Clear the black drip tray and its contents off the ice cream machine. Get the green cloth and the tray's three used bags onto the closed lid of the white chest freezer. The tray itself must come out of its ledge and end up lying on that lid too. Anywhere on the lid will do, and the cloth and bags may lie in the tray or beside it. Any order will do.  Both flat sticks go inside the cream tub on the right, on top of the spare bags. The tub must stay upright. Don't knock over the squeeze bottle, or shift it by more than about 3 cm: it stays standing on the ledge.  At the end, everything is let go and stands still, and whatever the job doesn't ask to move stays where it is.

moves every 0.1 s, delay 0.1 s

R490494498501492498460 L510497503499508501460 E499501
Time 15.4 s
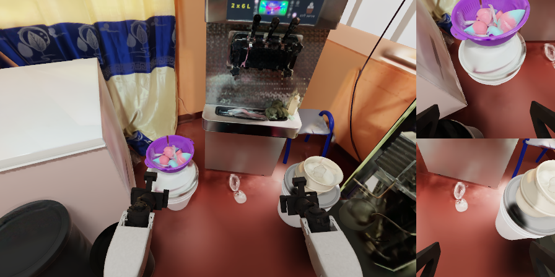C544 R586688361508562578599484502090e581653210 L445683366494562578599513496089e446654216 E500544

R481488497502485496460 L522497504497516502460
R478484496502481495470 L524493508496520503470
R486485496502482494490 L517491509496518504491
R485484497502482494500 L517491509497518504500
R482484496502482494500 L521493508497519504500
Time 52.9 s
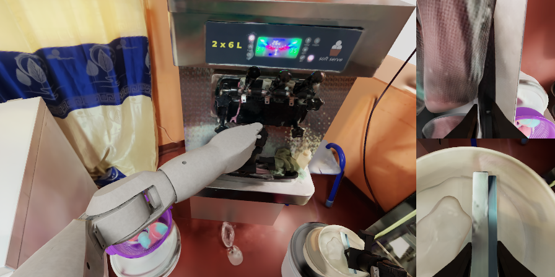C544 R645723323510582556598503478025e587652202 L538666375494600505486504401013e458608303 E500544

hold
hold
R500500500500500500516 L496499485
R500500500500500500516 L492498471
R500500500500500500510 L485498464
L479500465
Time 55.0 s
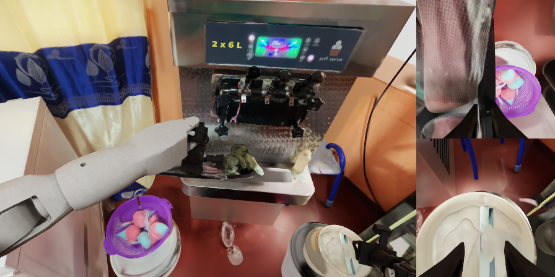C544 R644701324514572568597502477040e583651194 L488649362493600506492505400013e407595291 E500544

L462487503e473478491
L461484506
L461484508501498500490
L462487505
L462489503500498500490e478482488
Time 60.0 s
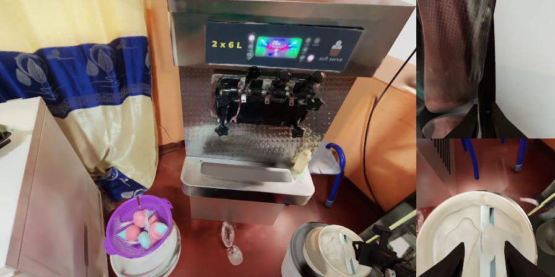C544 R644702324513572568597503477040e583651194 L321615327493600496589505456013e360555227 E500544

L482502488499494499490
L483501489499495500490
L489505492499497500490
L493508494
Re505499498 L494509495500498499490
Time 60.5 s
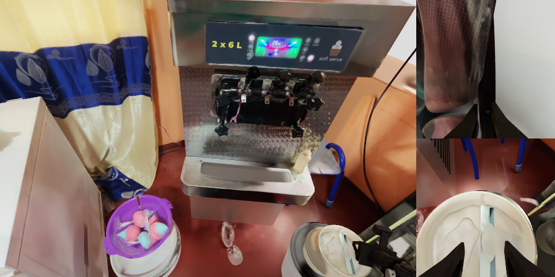C544 R644702324513572568597503477040e584651193 L315616324493600496592505462013e360555226 E500544

Re505499498 L494508495
L495507496
L495508496499498500490
L495507496
L497505498
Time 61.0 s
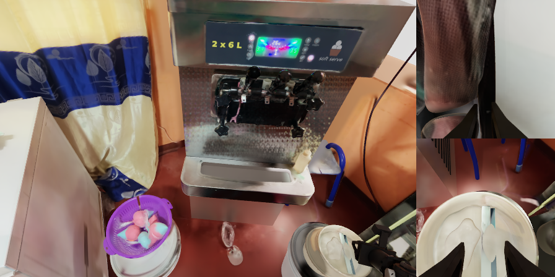C544 R644701324513572568597503478040e585651193 L312619322493600495593505464013e360555226 E500544

L499503499
hold
hold
hold
hold
hold
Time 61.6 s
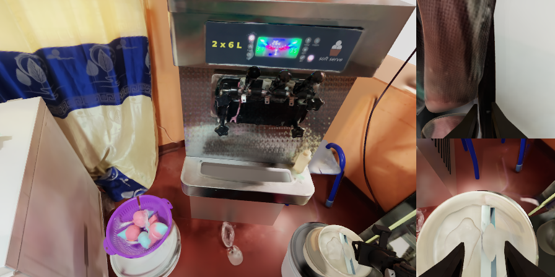C544 R644702324513572568597503478040e585651193 L312620322493600495593504465013e360555226 E500544

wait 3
L500502500
L500505500
L500506499
L500506499
L500507499
L500507500
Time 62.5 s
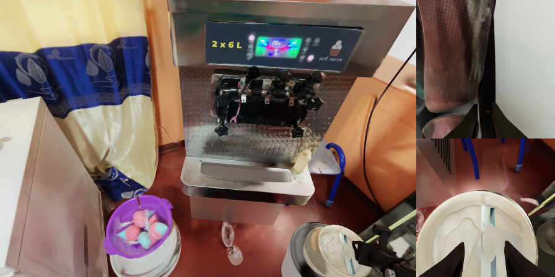C544 R644702324513572568597503478040e585651193 L312623322493600495594505465013e360556227 E500544

L500506501
L500506500
L501507500
L501508499
L500500500500500500490
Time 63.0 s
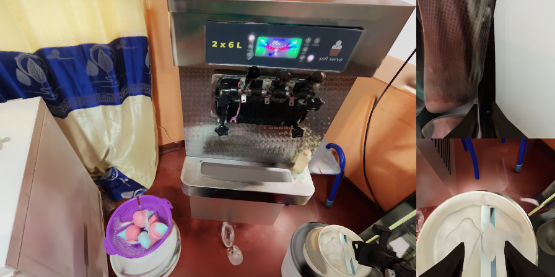C544 R644702324513572568597503478040e585651193 L311624322493600497594506466013e360556227 E500544

L500500500
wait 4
L500501499500500500519
L500501500500500500519
L501500500500500500517
L501500500
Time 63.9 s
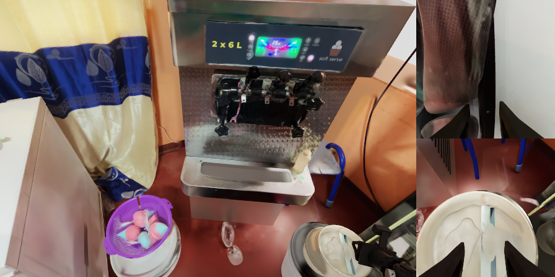C544 R644702324513572568597503478040e585651193 L311624323493600496594506466029e360556227 E500544

hold
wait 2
L500482499
L500465499
L499453502
L496449502
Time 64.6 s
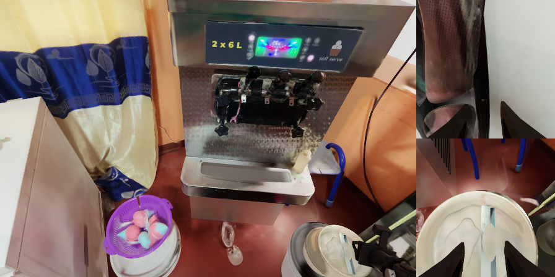C544 R644702324513572568597503478040e585651193 L312615323493600495593505464031e360555227 E500544

L497471500
L499490500
hold
hold
hold
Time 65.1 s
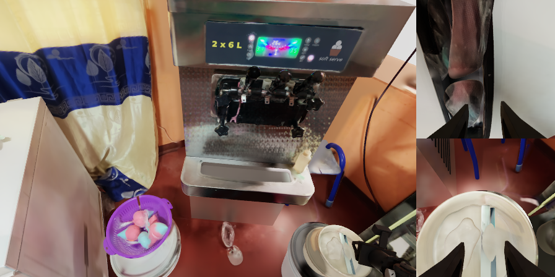C544 R644702324513572568597503478040e585651193 L311607323492600497593506465031e360554226 E500544

hold
hold
hold
hold
hold
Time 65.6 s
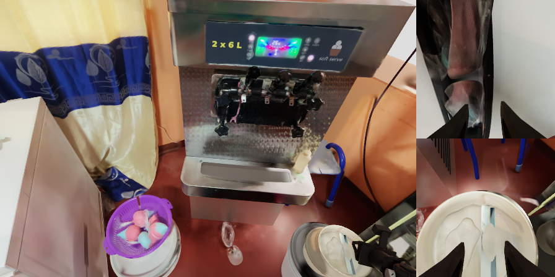C544 R644702324513572568597503478040e585651193 L311607323493600496593506465031e360554226 E500544

hold
hold
hold
hold
hold
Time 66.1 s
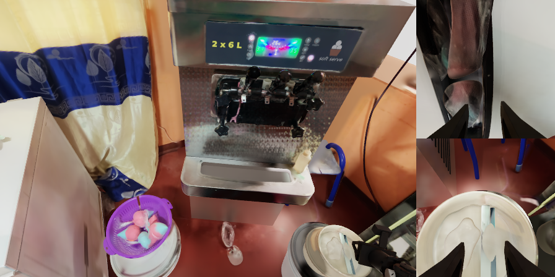C544 R644702324513572568597503478040e585651193 L311607323493600496593506465031e360554226 E500544

hold
hold
hold
hold
hold
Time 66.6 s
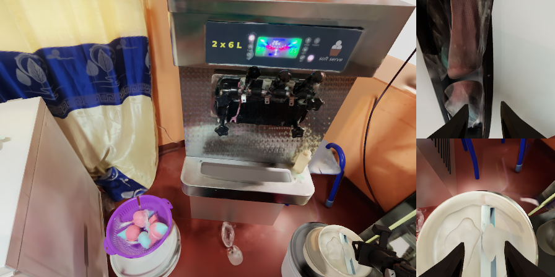C544 R644702324513572568597503478040e585651193 L311607323493600496593506465031e360554226 E500544

done
